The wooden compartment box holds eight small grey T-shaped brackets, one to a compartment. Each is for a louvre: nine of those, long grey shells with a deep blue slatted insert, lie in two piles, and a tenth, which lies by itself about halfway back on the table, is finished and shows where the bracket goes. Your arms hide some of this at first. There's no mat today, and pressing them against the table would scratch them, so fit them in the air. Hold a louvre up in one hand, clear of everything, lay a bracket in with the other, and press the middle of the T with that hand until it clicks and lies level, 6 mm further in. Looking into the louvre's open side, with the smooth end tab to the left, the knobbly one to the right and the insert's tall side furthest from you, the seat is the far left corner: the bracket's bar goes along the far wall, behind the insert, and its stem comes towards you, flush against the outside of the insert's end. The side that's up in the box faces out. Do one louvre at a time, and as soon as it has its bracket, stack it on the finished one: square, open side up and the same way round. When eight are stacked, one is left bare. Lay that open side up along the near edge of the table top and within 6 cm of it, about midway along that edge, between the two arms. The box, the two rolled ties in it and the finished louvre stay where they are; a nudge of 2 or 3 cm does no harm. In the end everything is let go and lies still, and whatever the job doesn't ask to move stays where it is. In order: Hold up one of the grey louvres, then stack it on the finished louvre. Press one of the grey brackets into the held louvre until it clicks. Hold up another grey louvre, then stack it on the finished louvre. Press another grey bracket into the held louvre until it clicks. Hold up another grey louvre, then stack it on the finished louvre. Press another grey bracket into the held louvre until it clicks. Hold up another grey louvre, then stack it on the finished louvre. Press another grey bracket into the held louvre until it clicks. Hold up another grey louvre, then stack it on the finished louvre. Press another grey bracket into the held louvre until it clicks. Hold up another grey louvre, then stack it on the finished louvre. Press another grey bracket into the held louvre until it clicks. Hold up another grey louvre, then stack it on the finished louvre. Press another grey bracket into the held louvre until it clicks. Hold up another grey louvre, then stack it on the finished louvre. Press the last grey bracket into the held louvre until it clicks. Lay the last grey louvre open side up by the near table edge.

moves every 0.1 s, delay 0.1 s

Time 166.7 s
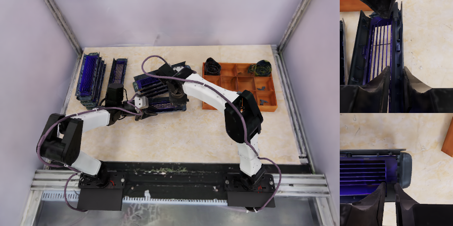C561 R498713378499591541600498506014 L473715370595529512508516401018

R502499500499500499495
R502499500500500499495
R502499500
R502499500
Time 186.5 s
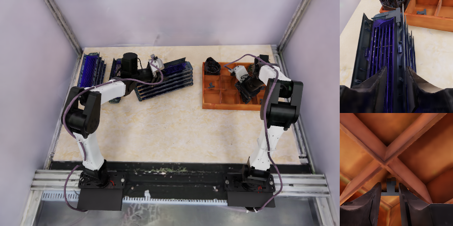C561 R580735396477594524575501567026 L486704412589528537531523408038

L500499498
L500499498
L500499498
L500495497
L499489498
L498478499
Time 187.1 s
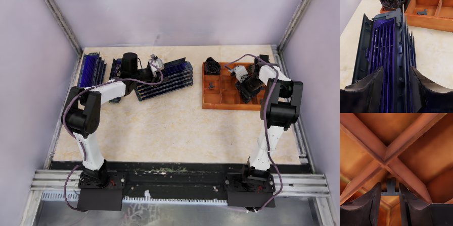C561 R580736396477594524575501567026 L486705412589528537531523408039

L496465502499499500500
L485459510501494499500
L474459517501490499500
L468466520500488499500
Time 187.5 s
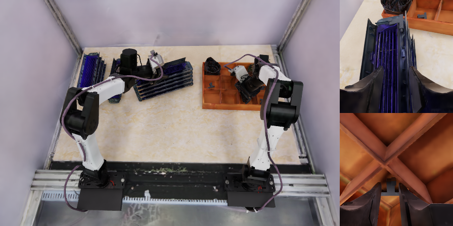C561 R580736396477594524575501567026 L485697413588528538532523408039

L460474526499485499500
L457479528499483499500
L456480528499482498500
L468480521500487498500
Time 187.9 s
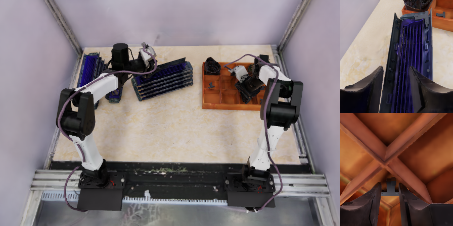C561 R580736396477594524575501567026 L475694420583528548543523413039

L467480520501486498500
L464481521501485498500
L456482524501482498500
L463481520502485498500
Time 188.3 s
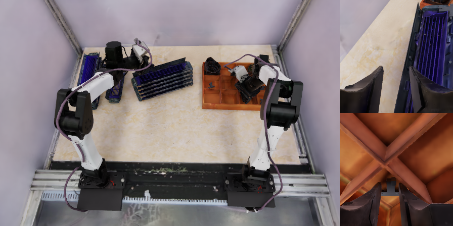C561 R580736396477594524575501567026 L465694427576529559555521419039

L461483519503485499500
L461485518503484499500
L454487521503482499500
L462487516503485498500
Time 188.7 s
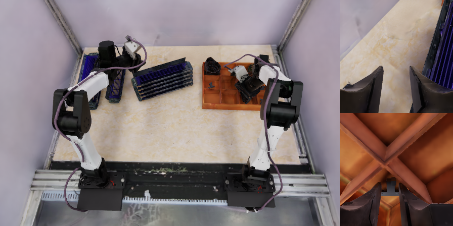C561 R580736396477594524575501567026 L456694431568529567564520426039

L459493515502484498500
L459499513502483498500
L455505512501481499500
L450513512499478499500
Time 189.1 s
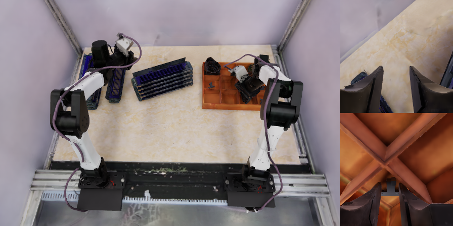C561 R580736396477594524575501567026 L446694435558528576574521436039

L448516512499476498500
L458514510499479498500
L462521509499477498500
L465526508499474498500
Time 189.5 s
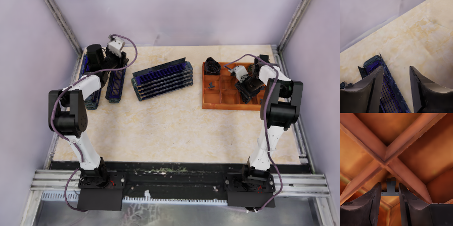C561 R580736396477594524575501567026 L434698437543529586585520451039

L468534506498471498500
L471539505498469497500
L479529504499476498500
L484524503500479498500
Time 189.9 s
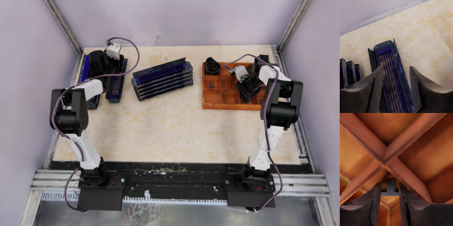C561 R580736396477594524575501567026 L426707438522531592594519471039

L485519503501481498500
L485519503501481498500
L488522501500485498500
L490521500500488498500
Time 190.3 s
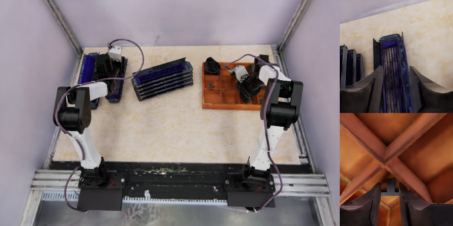C561 R580736396477594524575501567026 L424712439506531595598518487039

L491518499500490498500
L492515500501492499500
L494512500501494499500
L495513499500495499500
